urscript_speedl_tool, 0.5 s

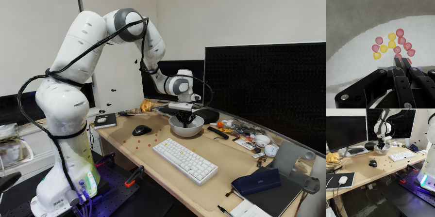R 121 459 923, 0 100 -2, -86 1 51, 8. Camera 503, -1 34 94, 100 4 0

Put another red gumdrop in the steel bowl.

speedl(in_tool([0.000, 0.001, -0.001, 0.00, 0.00, 0.00]), a=5)
rq_move(254)
